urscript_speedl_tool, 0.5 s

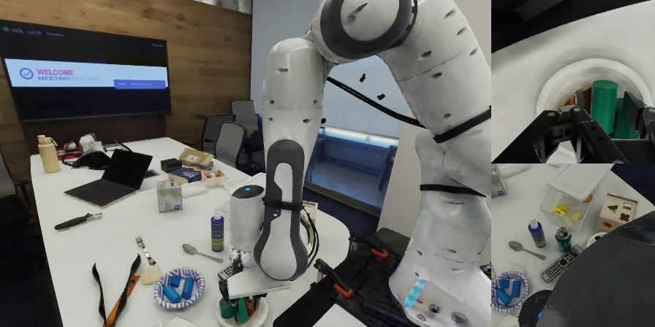R 12 570 478, 1 100 1, -98 1 -21, 44. Camera 637, 1 33 94, 100 -2 0

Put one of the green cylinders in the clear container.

speedl(in_tool([0.000, -0.001, 0.029, 0.00, 0.00, 0.00]), a=5)
rq_move(131)
